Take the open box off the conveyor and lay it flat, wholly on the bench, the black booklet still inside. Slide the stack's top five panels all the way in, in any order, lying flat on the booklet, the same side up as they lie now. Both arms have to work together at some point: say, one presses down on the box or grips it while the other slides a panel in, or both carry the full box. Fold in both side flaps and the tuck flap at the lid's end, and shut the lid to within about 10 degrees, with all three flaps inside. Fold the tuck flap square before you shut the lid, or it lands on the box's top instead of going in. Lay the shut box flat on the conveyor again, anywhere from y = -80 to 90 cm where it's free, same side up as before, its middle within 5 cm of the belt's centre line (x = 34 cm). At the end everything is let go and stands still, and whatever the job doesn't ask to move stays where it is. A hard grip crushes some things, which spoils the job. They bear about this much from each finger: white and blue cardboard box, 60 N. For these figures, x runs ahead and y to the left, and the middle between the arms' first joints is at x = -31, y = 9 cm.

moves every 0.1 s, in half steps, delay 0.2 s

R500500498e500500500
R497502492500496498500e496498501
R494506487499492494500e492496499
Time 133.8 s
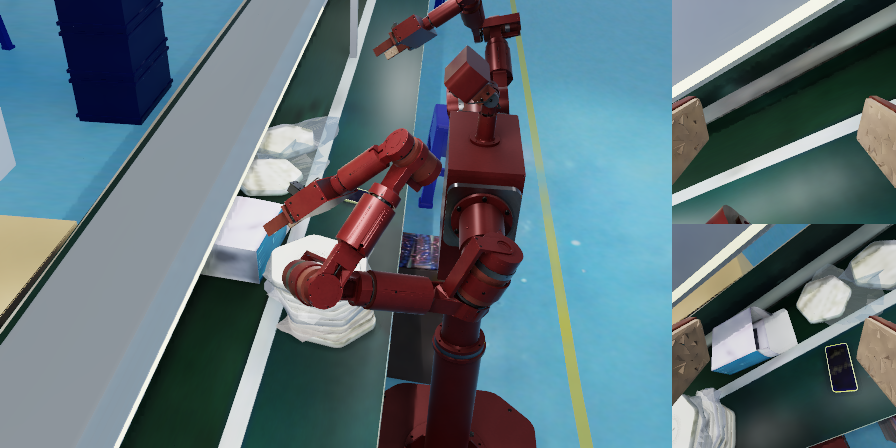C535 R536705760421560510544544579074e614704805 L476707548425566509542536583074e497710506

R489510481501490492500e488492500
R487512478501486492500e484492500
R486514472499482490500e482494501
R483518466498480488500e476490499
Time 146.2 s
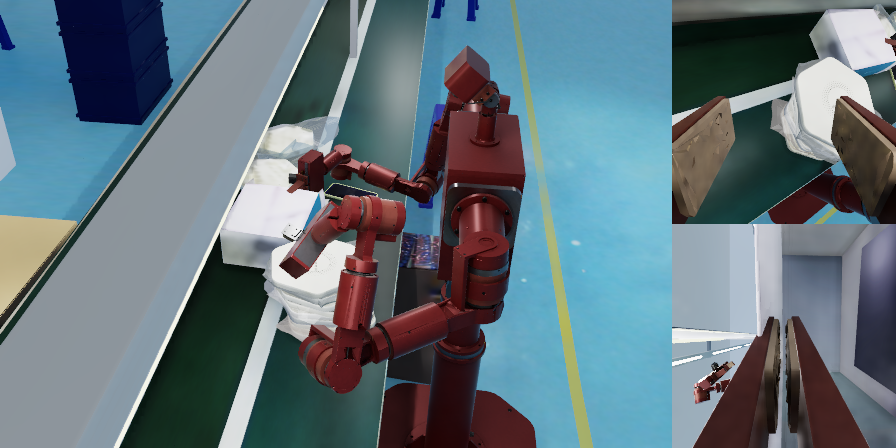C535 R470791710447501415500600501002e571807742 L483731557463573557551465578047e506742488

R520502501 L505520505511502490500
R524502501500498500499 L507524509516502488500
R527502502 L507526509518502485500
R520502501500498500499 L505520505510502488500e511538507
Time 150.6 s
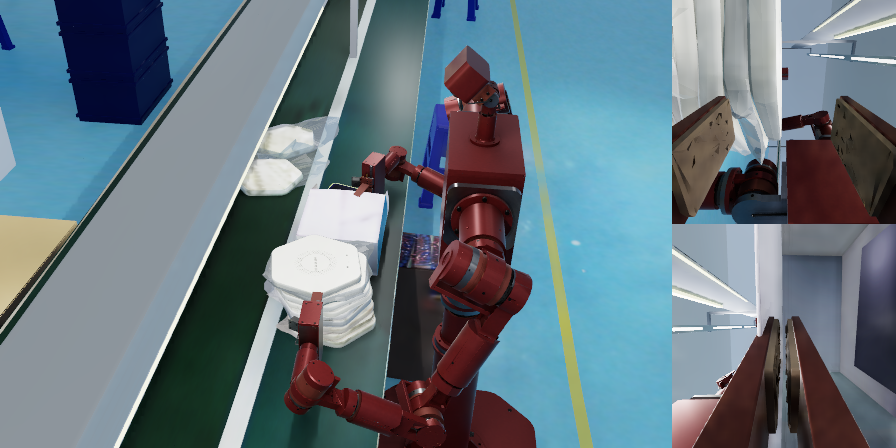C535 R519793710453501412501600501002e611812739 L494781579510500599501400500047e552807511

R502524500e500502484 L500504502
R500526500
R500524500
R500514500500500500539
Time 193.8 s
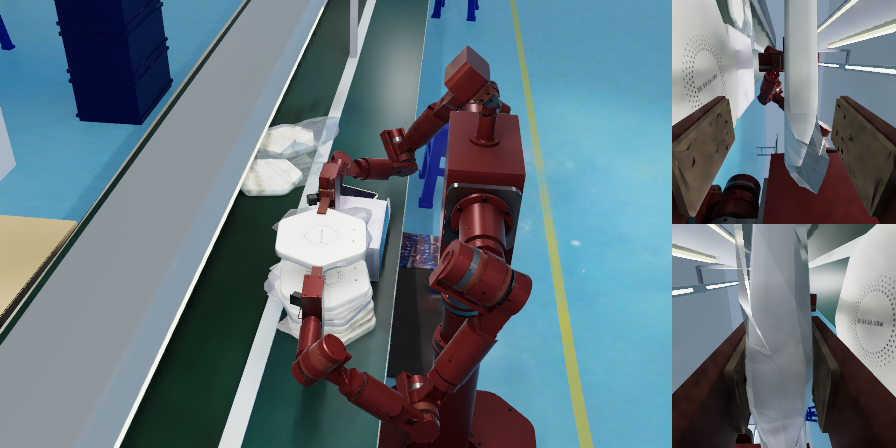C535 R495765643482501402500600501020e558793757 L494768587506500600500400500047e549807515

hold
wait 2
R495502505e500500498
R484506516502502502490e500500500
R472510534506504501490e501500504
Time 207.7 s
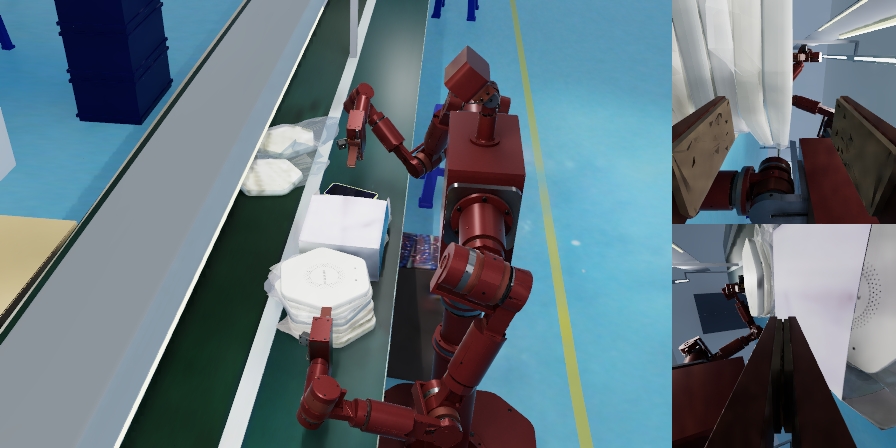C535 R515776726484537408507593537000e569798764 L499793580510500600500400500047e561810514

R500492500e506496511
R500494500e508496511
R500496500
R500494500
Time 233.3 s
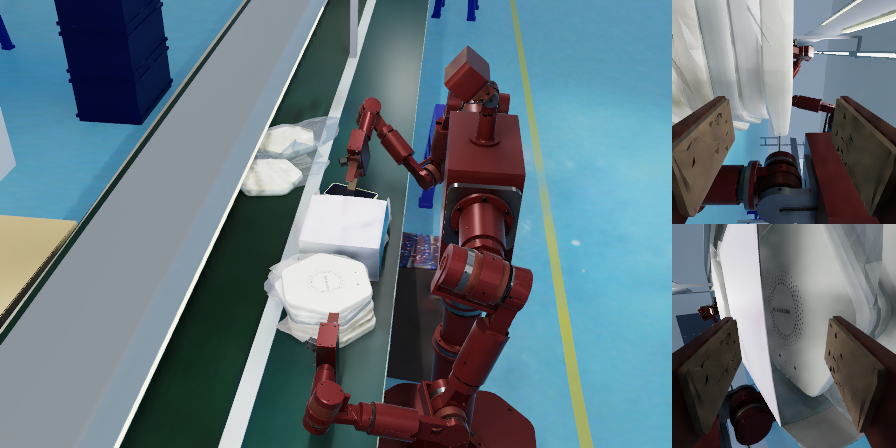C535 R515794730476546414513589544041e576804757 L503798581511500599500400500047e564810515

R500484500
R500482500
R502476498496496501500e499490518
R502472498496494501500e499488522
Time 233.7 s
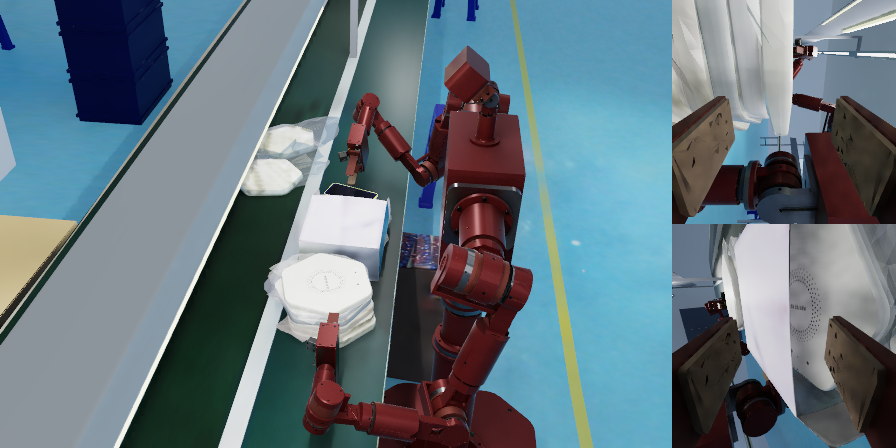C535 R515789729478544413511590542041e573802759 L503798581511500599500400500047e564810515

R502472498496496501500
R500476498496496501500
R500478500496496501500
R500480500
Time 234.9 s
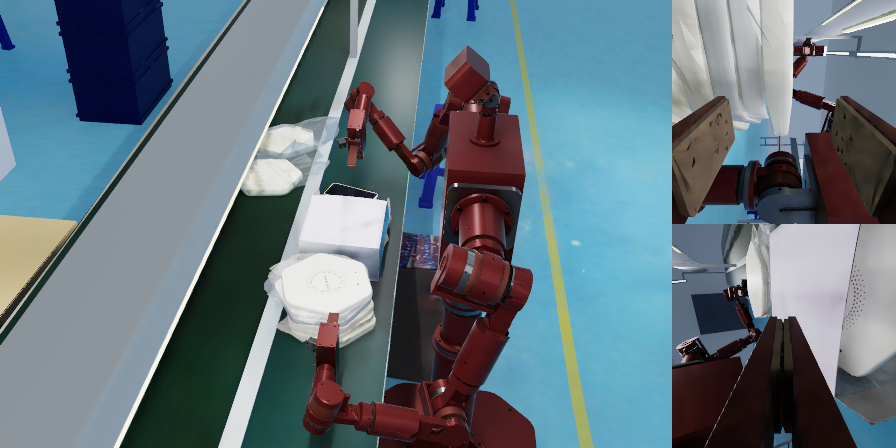C535 R515776728484538409506593537000e569797766 L503798581511500599500400500047e564810515

R500492500498498500500e506494511
R500494500
R500494500
R500494500
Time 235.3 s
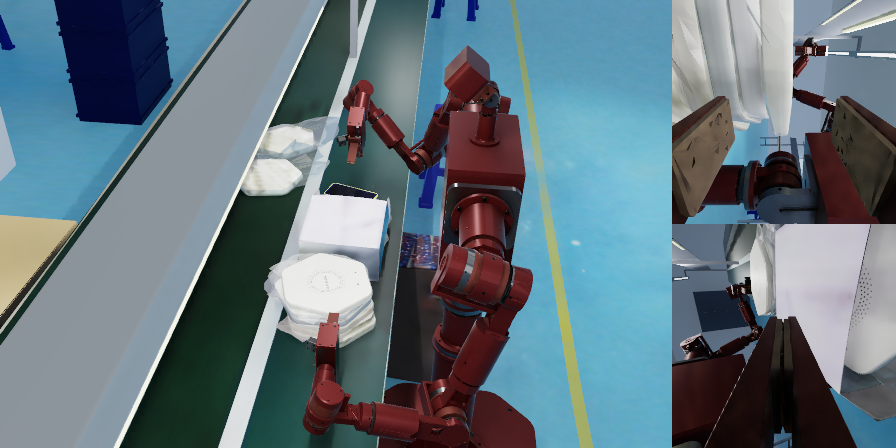C535 R515774728485537408506593537000e569796767 L503798581511500599500400500047e564810515

R500494500
R500496500498498500500
R500496498
R500496498
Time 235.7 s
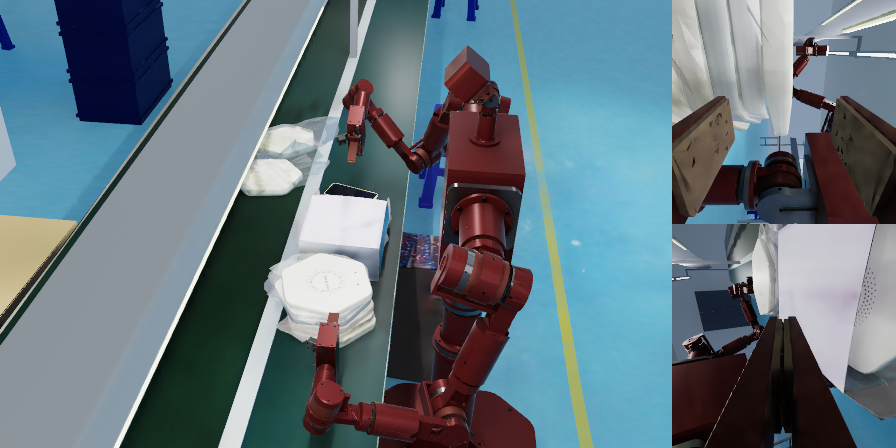C535 R515773728485536408506593536000e568796767 L503798581511500599500400500047e564810515

R500496500
R500494500
R500494500
R500496500498498500500
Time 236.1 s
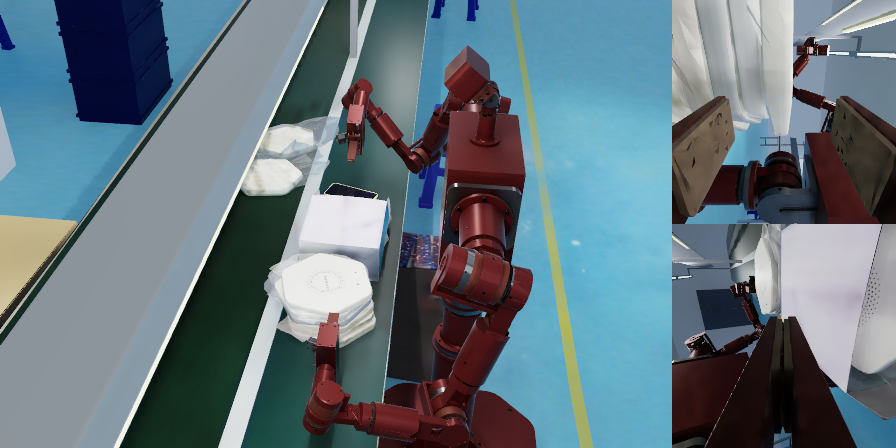C535 R515772728485536408505593535000e568795767 L503798581511500599500400500047e564810515

R502496500
R502496500e505496509
R500496500e505496509
hold
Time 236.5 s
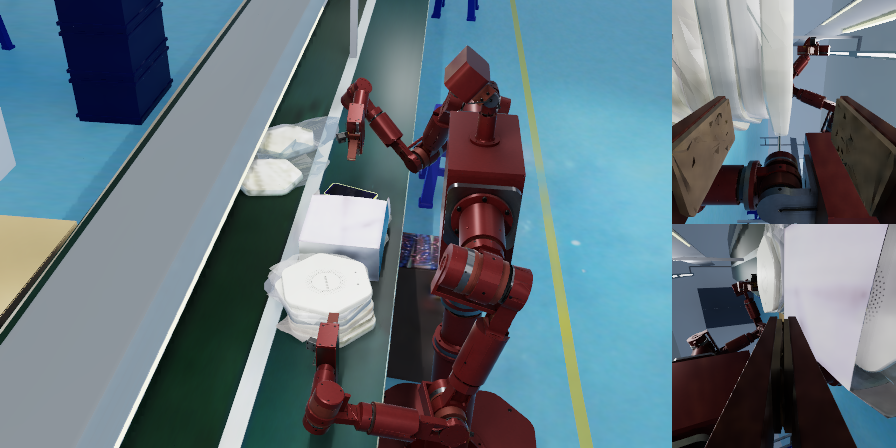C535 R515771728486535407505594535000e567795768 L503798581511500599500400500047e564810515

hold
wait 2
R497500496e498500498
R488500484500498498500e491498495
R475498469497496494500e481496491
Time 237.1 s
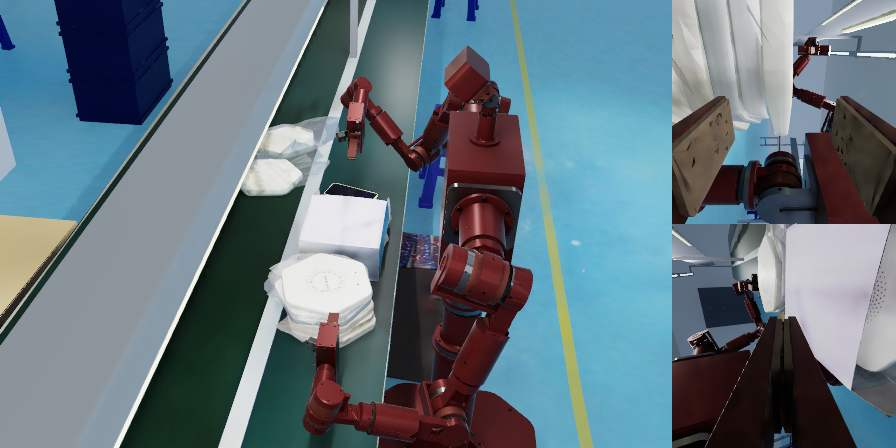C535 R515771728486535407505594535000e567794768 L503798581511500599500400500047e564810515

R467496454497496492500e471492484
R461494439499494492500e465490481
R455494425501492492500e457484478
R455496411503490492500e452480474
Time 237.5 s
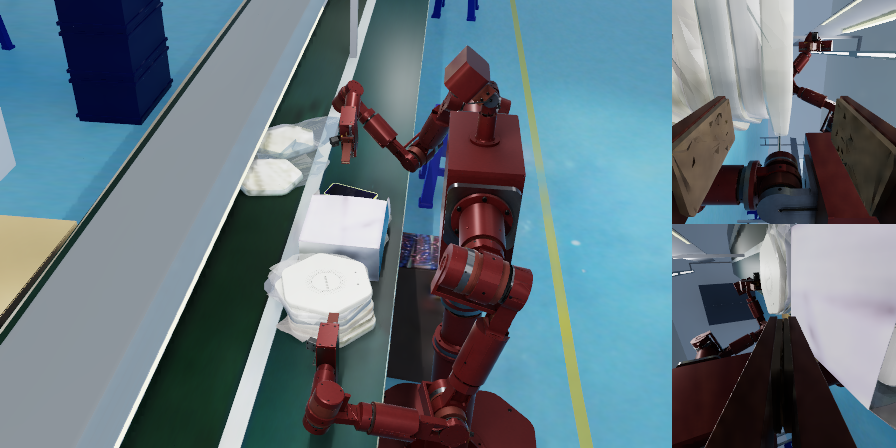C535 R510770720491534407508594534000e563793766 L503798581511500599500400500047e564810515

R458498401507488491500e450476473
R460500390511488492500e445470471
R466504386515490494500e445466471
R474512385518490496500e447462471
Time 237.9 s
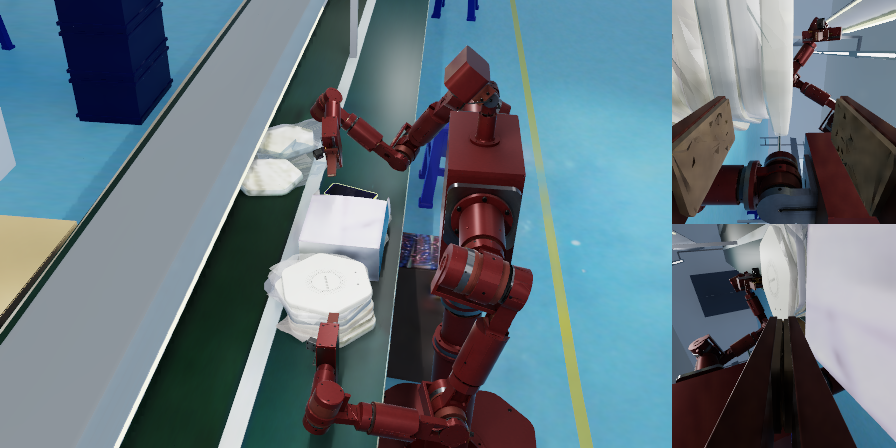C535 R500770700500538407512592538000e553789760 L503798581511500599500400500047e564810515

R482520385522488499500e447458471
R491528392526488500500e450454473
R493532404527490504500e452452474
R496538416530492510500e457452478
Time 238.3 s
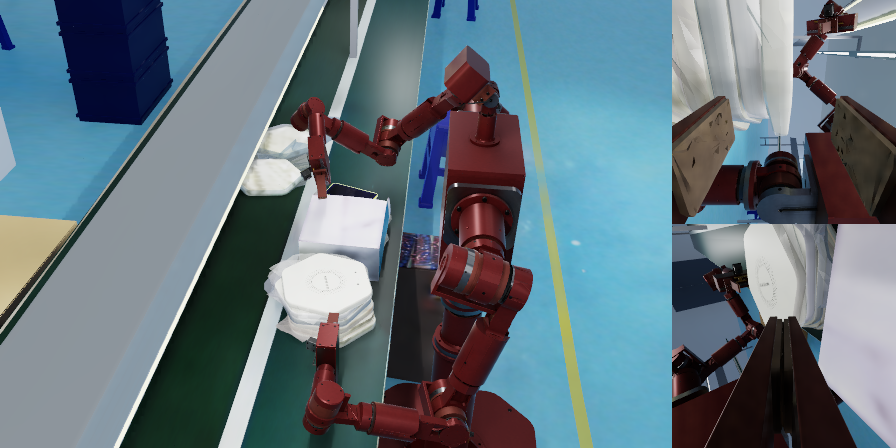C535 R495774676509551414511585552000e542781754 L503798581511500599500400500047e564810515

R498542428530494512500e461452479
R498542442528494512500e467454480
R498542458526494513500e471456484
R496536470522496511500e478462487
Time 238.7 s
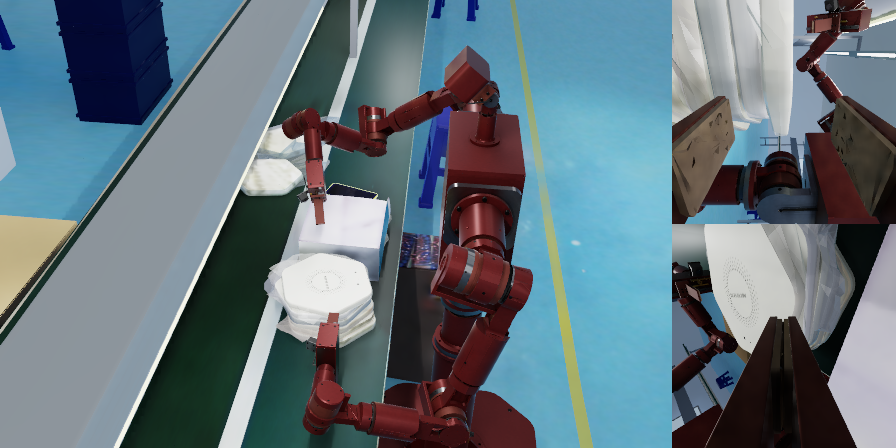C535 R494782658509569428503572569000e533771750 L503798581511500599500400500047e564810515

R495530480518498510500e482468490
R496522486513498508500e487478492
R497514494509498505500e493488495
R498504498e498496498
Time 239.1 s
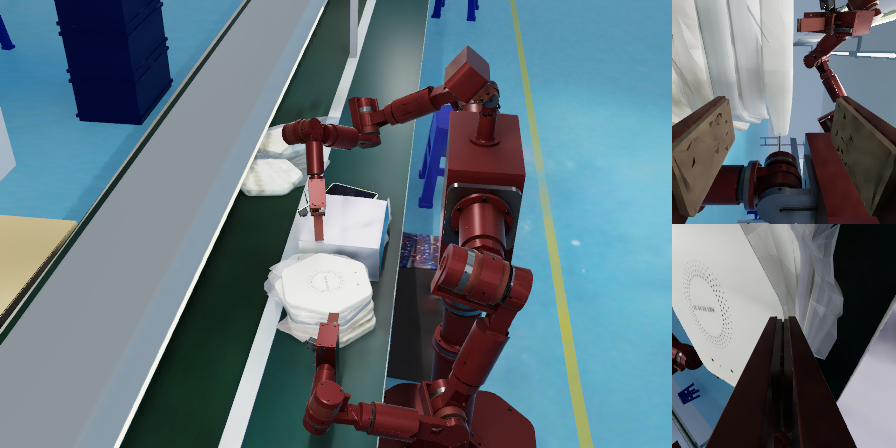C535 R493790652505580440496561579000e528763747 L503798581511500599500400500047e564810515

hold
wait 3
R500512500 L499500504
R500524500 L497502510
R500528500 L498500512
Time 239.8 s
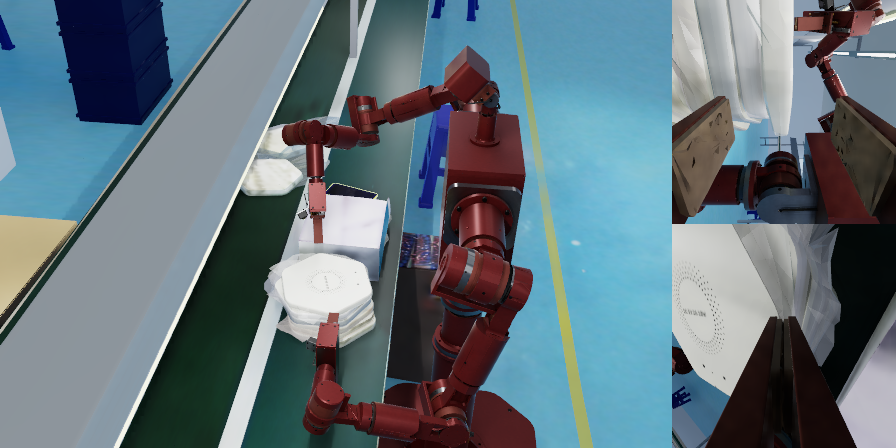C535 R492791652504581442494559581000e528762746 L503798581511500599500400500047e564810515

R502528500 L497500510
R502528500 L497500510
R500516500 L497500506
R503504490
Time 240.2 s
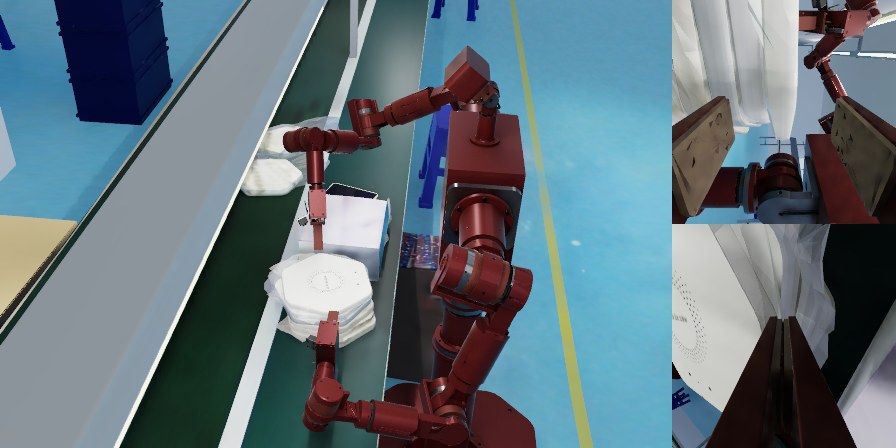C535 R493796651504581442494559581000e529765746 L503798584511500599500400500047e564811516

R503500477
R504500471
R504500471
R505500477
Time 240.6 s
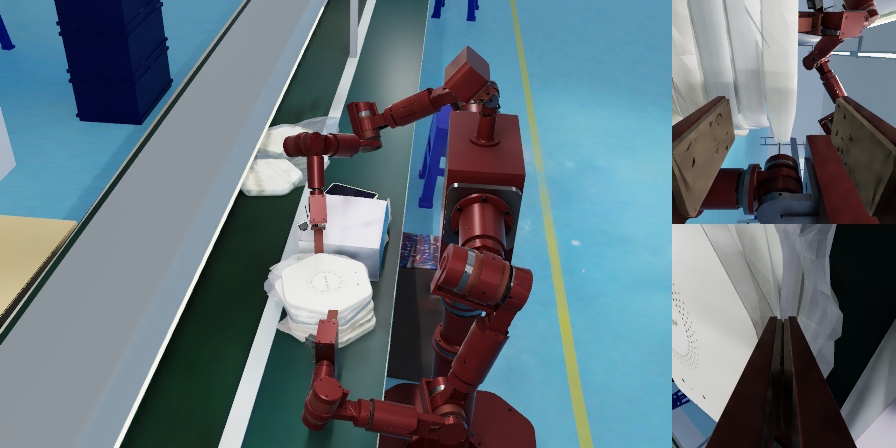C535 R493798648504581442494558581000e529766745 L503798584512500599500400500047e564811517

R503500477
R502500473
R504498471
R504498473
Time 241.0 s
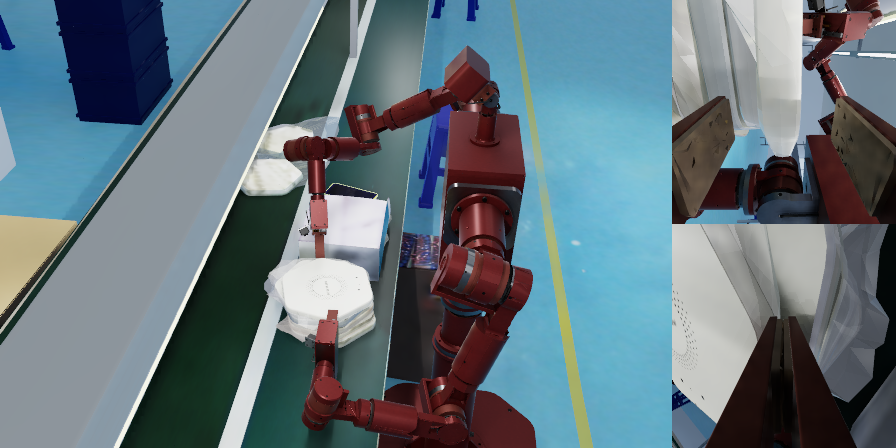C535 R494799643504581442495558581000e528766740 L503798584511500599500400500047e564811517

R505500477
R502500488 L500500500500498500460
L500500500500498500460
L502500500500500500480
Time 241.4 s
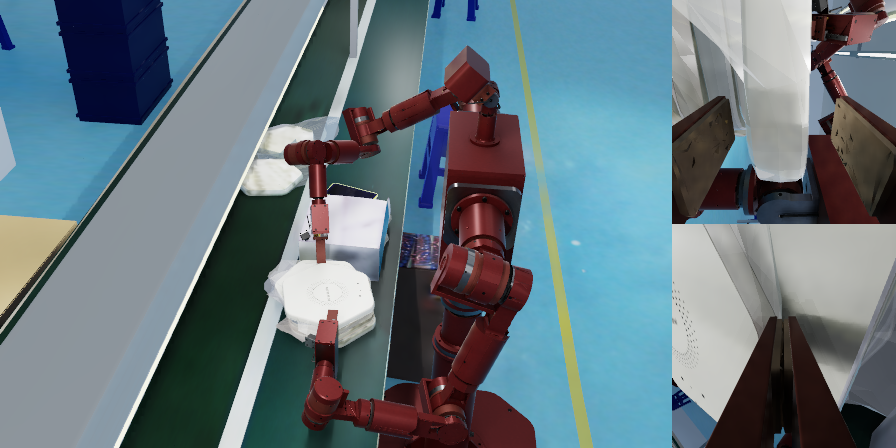C535 R495798638504581442494558581000e527766736 L502798584511500599500400500034e564811517

L500500500500500500482
L500498500500500500482
L500498500500500500482
R499492508 L500492500
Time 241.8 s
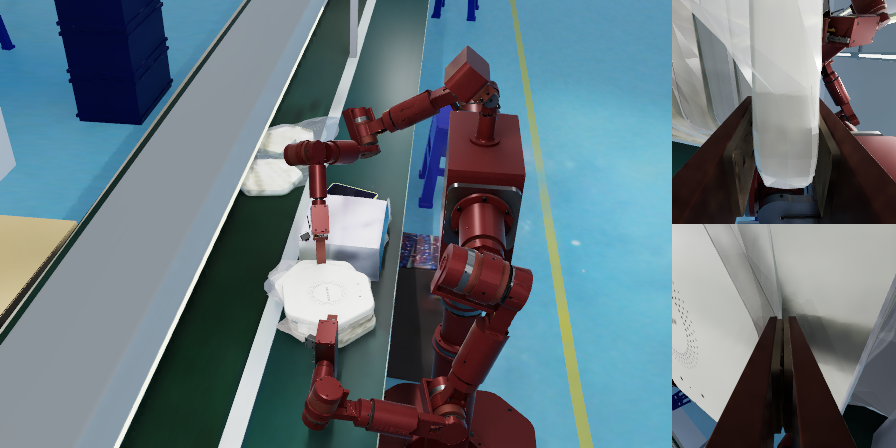C535 R495798638504581442494558581000e527766736 L502798584511500599500400500020e564811517

R498484516 L500484500
R497480521 L500480500
R497480521 L500480500
R496484517 L500482500
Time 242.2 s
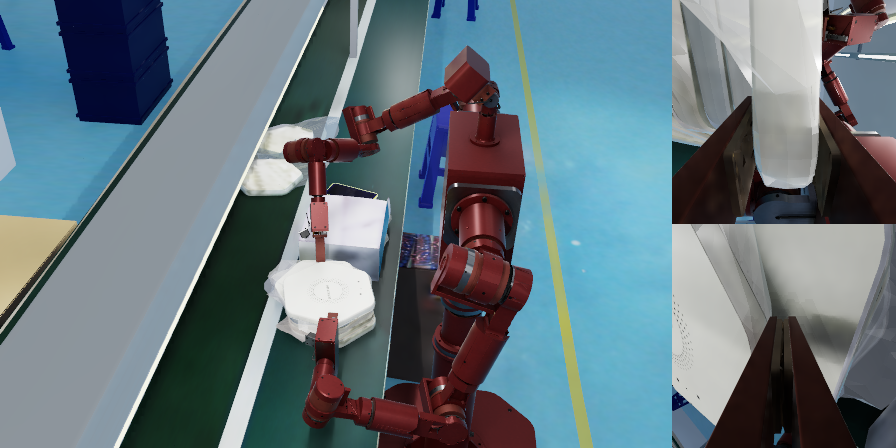C535 R494797640504581442495558581000e527765738 L503796584511500599499400500020e564811517

R503480508488502502500 L500480500
R508474501478504501500 L500478500500502500490
R506478501478506501500 L500478500500504500490
R508478503478506501500 L500478500500504502490
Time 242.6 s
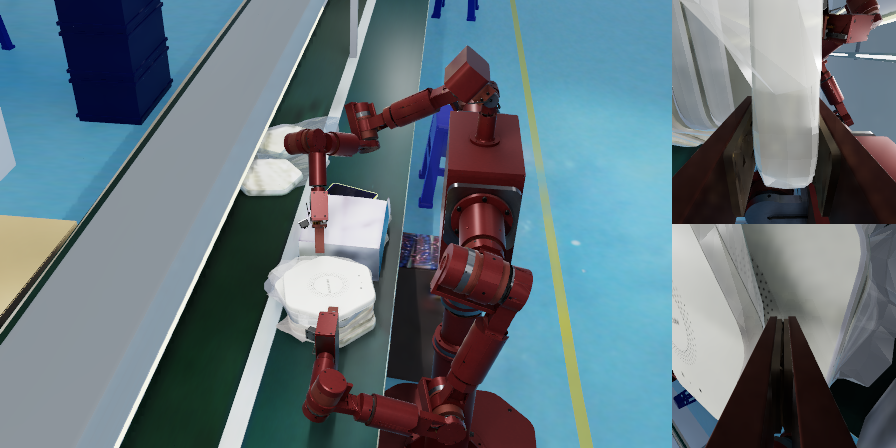C535 R494791642503578437495563578000e528765742 L503792585511500599499400500020e563811517

R508476503476506501500 L500478500500504502490
R508478501478506501500 L500478500500504500490
R508478501476506499500 L500478500500504500490
R508474501474506500500 L500476500500504500490
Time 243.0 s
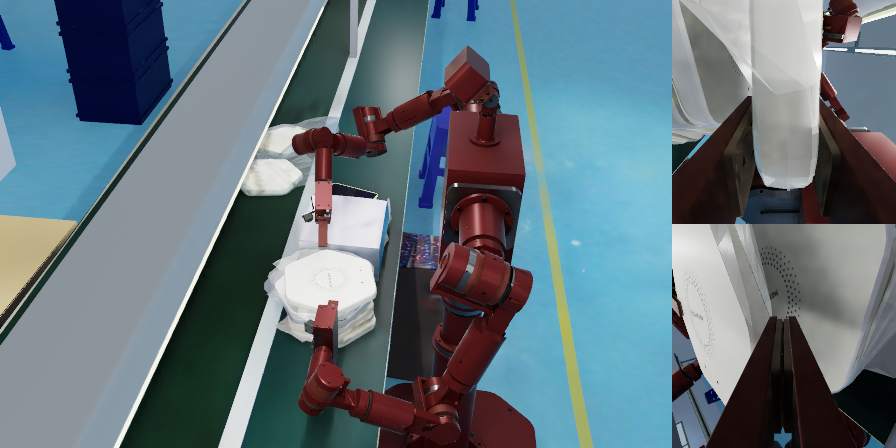C535 R496786642499566425497575566000e534772748 L503787585514500599499400500020e560810516

R508480501478506501500 L500478500500504500490
R508478499476506501540 L500478500500504500490
R510476501472506502540 L500474500500506500490
R508484501480504501525 L500478498
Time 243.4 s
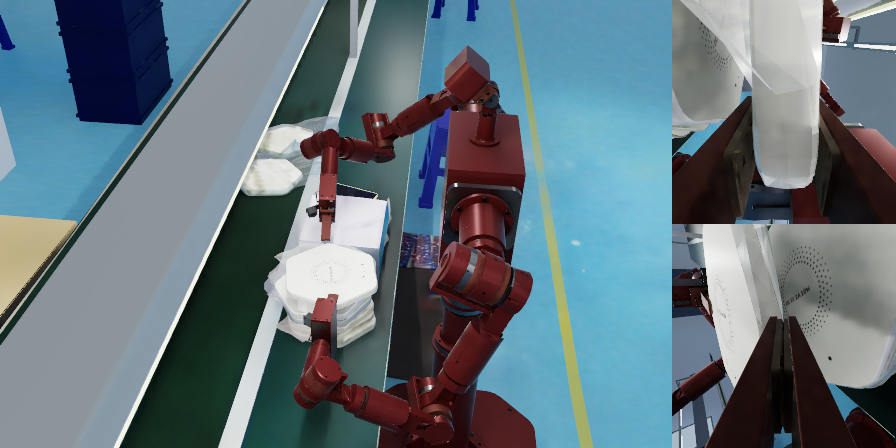C535 R498781642495550414499586550011e541779753 L503783585517500598499400500020e556809515

R508486499480506501506 L500478498500504502490
R508478499472508502500 L500474500
R508486501480504499500 L500480500500502500490
R508488499480504499500 L500480500500504500490
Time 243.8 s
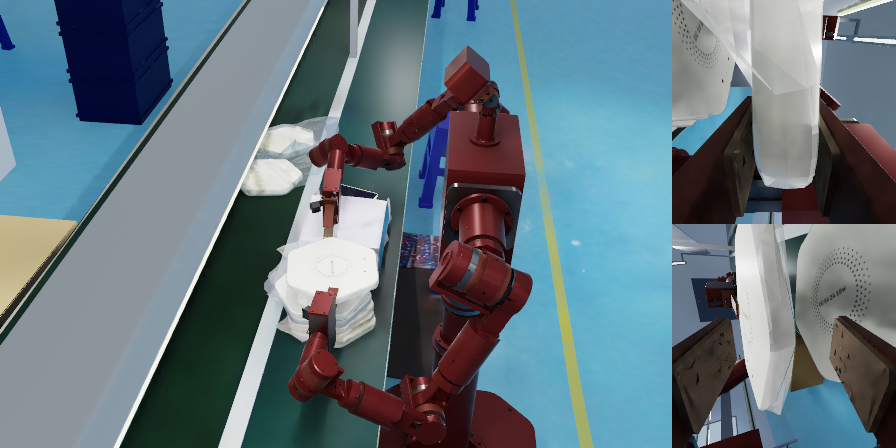C535 R499776642490533406500594533046e549787754 L503778585521500598499400500020e552808514

R508480499472508502500 L500474500500506500490
R508488499478506501500 L500480500
R510488499478504499500 L500480500500504502490
R508480499472506500500 L500474500
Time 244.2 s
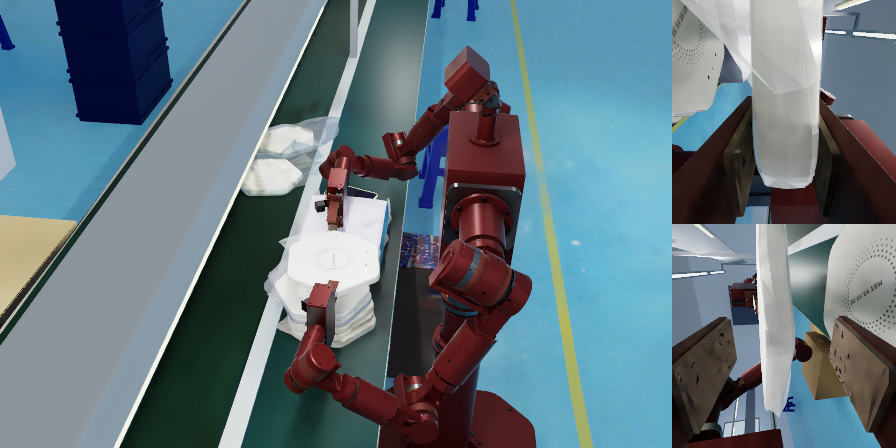C535 R501773642486516402500599516046e559795753 L503773585524500597499400500020e548806514

R508486499480506501500 L500480500500504500490
R504496487492502499500 L500492512
R501500476 L501498524
R498500474 L502500526
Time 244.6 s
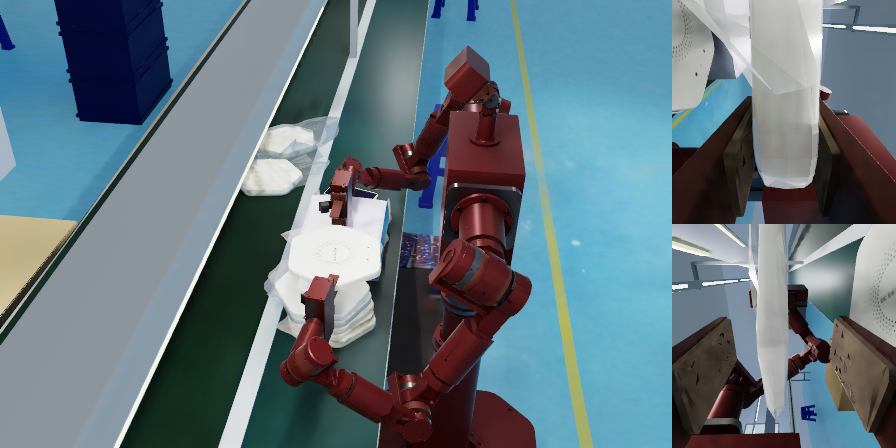C535 R503770641482501402500600501046e568801750 L503769585526500596500400500020e545805514

R501498476 L500500526
R500498484 L501498518
R499500494500500500460 L501498506
R500500498500500500460
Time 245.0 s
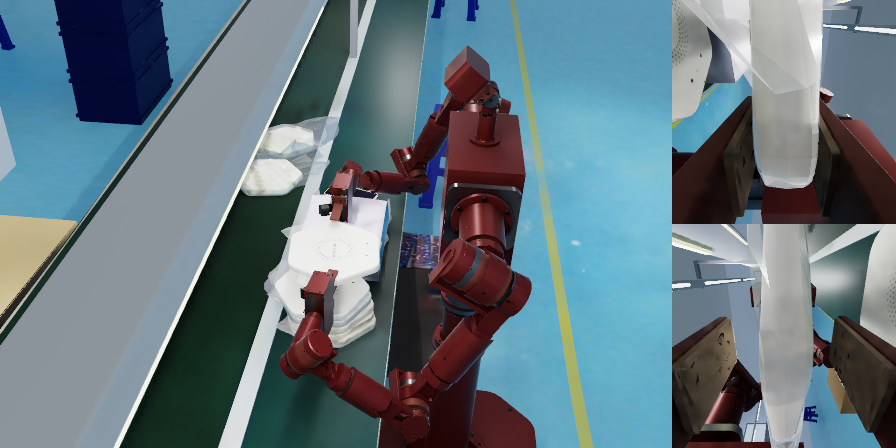C535 R503769637482500402499600500046e567802746 L503769589526500596499400501020e544805516

R502500500500500500480
R500500500500500500481
R500502500500500500481
hold
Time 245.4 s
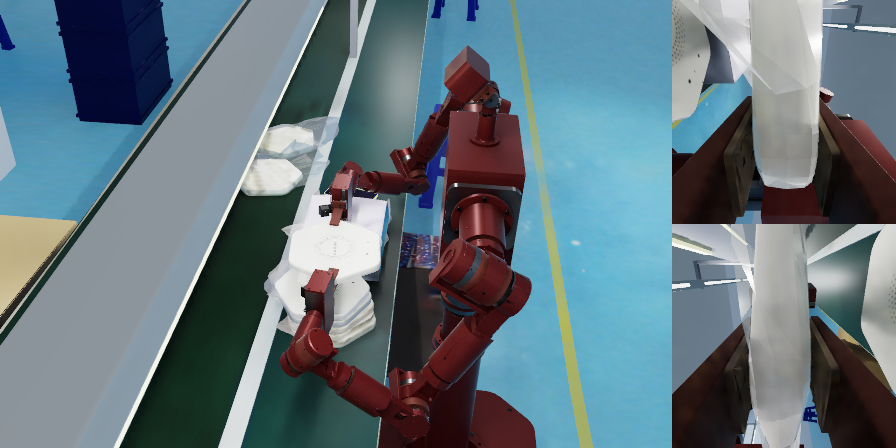C535 R503769636482500402499600500020e566802746 L503769590527500596500400500020e544805517

Re495496509 L500500500500500500528
Re495496509 L500500500500500500528
L500500500500500500513
hold
hold
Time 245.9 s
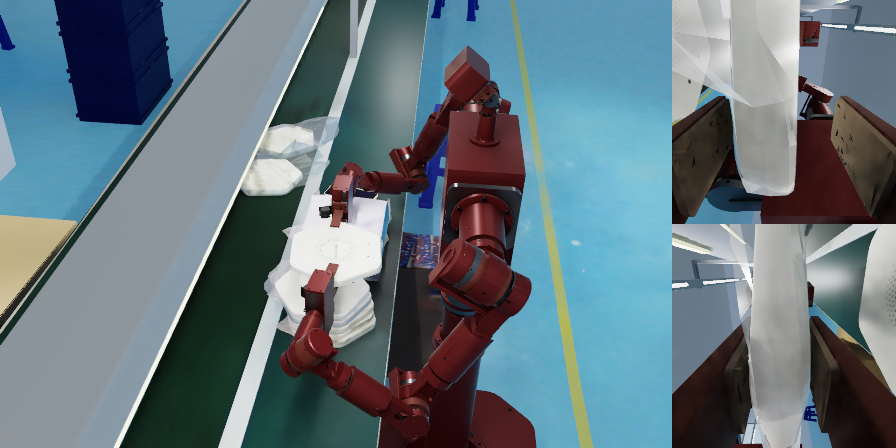C535 R503770635482501402500600501020e566801746 L503769590526500596500400500047e544805517

hold
R501498508 L499500494
R502498516 L498500488
R502498518 L500500486
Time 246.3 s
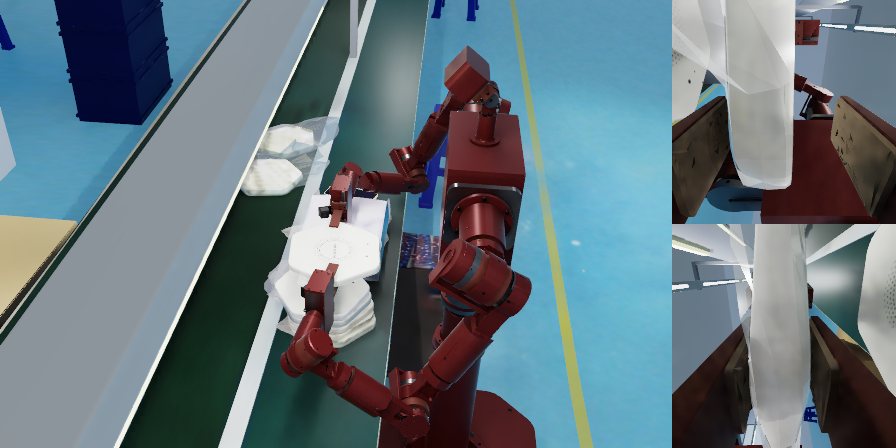C535 R503770636482501402500600501020e566801747 L503769590526500596500400500047e544805516

R502500518 L500500488
R502500516 L501502490
R502500514 L501500490
R502500512 L499500492
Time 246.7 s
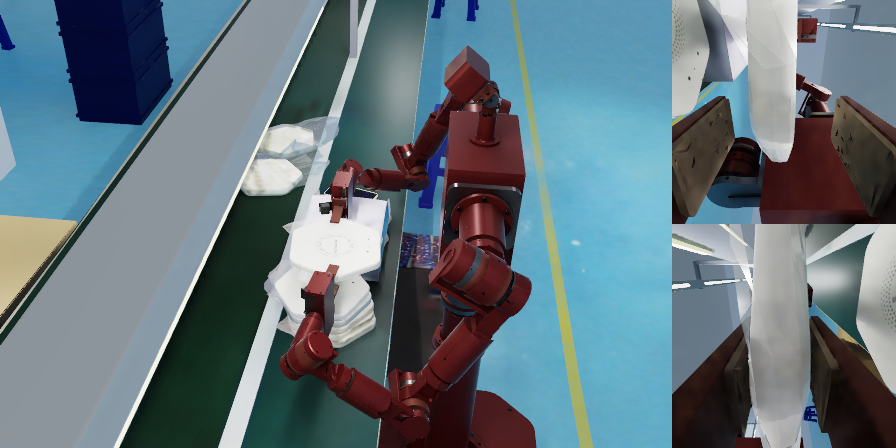C535 R503769639482501402500600501020e567801749 L503768588527500596500400500047e544805516

R501500508 L499500494
R501496504
R501492504
R501492504
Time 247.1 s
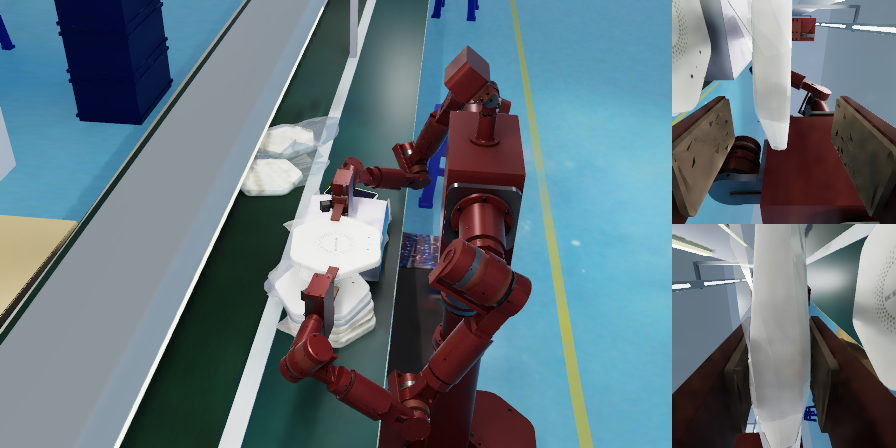C535 R503769642482501402500600501020e568801751 L503769587527500596500400500047e544805515

R500492502
R500494500
R500494502
R498494502e491492511
